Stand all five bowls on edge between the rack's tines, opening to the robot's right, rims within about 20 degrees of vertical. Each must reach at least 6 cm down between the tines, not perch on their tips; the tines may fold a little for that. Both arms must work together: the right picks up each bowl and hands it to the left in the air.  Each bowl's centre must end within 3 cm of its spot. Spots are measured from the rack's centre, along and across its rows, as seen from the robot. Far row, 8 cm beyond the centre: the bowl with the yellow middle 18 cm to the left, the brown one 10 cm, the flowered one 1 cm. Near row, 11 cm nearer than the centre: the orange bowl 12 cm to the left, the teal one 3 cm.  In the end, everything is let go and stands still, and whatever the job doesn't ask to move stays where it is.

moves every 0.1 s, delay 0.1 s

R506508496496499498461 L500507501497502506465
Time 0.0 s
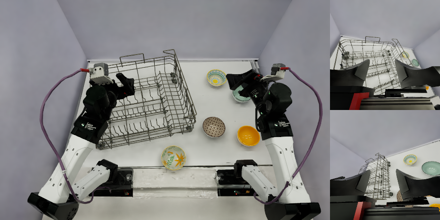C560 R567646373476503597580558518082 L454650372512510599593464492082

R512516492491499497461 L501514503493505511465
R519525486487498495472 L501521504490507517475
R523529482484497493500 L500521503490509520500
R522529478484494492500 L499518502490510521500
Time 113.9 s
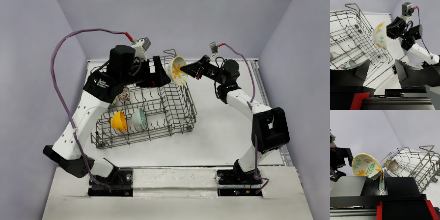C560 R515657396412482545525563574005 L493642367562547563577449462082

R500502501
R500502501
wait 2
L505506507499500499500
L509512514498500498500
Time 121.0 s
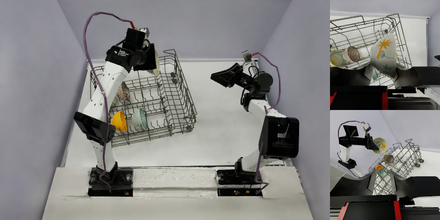C560 R550661388413482545525563574042 L478663402521569569597477493052

R521503491 L452544504486485526490
R511505494 L454544503487485526490
R502505495497499501500 L458546502488486524490
R501504497497500501500 L461547500488486523490
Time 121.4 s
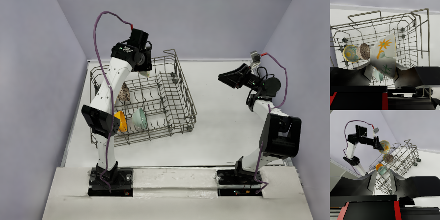C560 R556660385412482544525561575042 L468673406498576564600497507052

R501505499497501502500 L465547498489487521490
R502505500497501502500 L470549496489488519490
R502504500497501502500 L474546495490490517490
R502502501 L480534496493492513490
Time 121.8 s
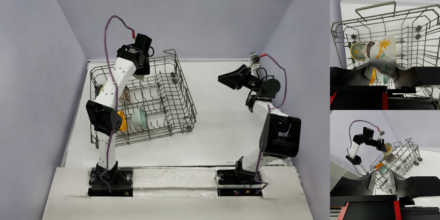C560 R556661384412482543524562575042 L462682408481579559598512515052

R502501502 L484528496495493511490
R502501502 L486525495495494509490
R501500502 L487526493494494509490
R501500502 L487526492494495509490
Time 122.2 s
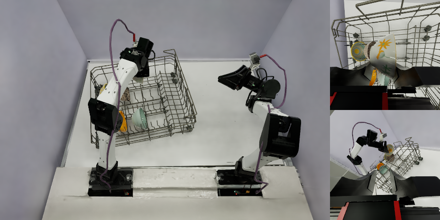C560 R556662384412482543523563574042 L460687409475578557597517519052

R501500502 L488526492494495509490
R501499502 L488527491493495509490
R501499502 L488525491493495508490
L489524491494495508490
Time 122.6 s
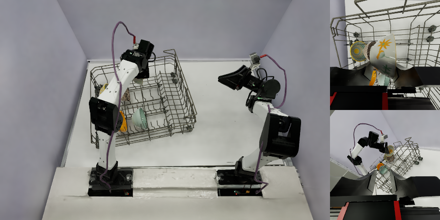C560 R556662385412482544524563574042 L459690409472578556596519521052

L489523490493496508490
L489521489493496508490
L490518489494497508490
L490517489494497507490
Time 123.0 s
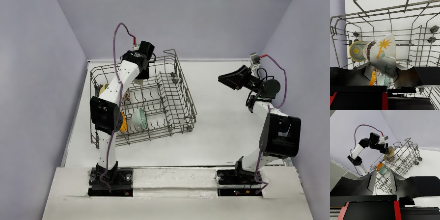C560 R557662385412481544524563574042 L459692410471578556595520522052

L490516489494497507490
L491515488494497507490
L492513489494498506490
L494510490495499505490
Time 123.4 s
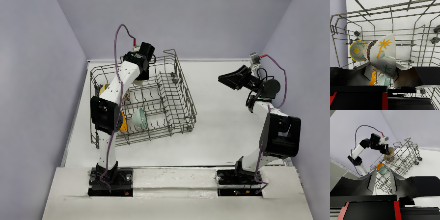C560 R557662385412481544524563574042 L457694409468577555595523523052

L496506493496499503490
L497503495497500502490
L501503497498500500472
L501503496497501500488
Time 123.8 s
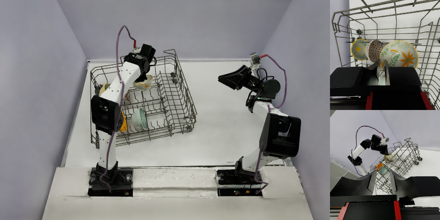C560 R557662385412481544524563574042 L456695408464577552593527524009

L500500500500500500495
L500500500
hold
hold
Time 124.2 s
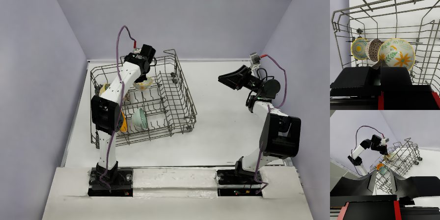C560 R557662385412482544524563574042 L456696407464577552593528524000

hold
hold
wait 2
L501498501
L501498501
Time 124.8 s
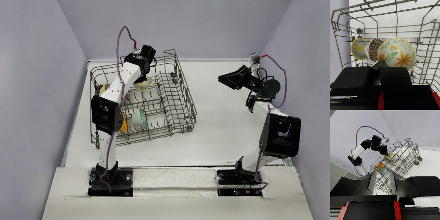C560 R557662385412482544524564573042 L456696407463578551593528524000

L500497501
L500497501
L500497501
L500497500
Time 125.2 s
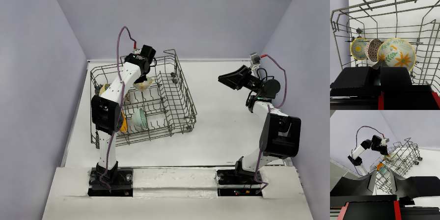C560 R557662385412482544524564573042 L456697407463577552593528524000

L500497500
L500497500
L500497500
L500494500
L500490500
L500483500
L499476500
L498478502500499496500
L496489502498498493500
L494501502496496489540
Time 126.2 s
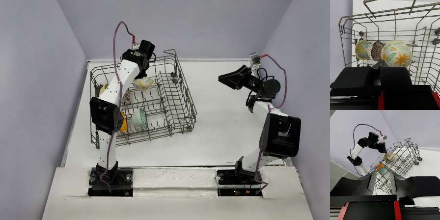C560 R557662385412482544524563574042 L456688408465576556594524525000

L494508504495495485540
L495510504495496487533
L497510506496496486500
L501511507496497485500
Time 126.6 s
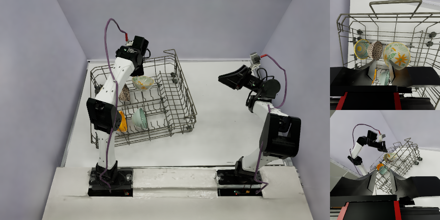C560 R557662385412482544524563574042 L454686409470579554594515530040

L502511506496498486500
L500510507497497486500
L500510507497497485500
L502510507497498488500
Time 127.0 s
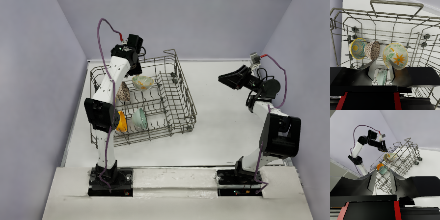C560 R557662385412482544524563574042 L453687410477582552594505533040

L503509506497499491500
L504508506498501494500
L505507505498501496500
L503508505498501497500
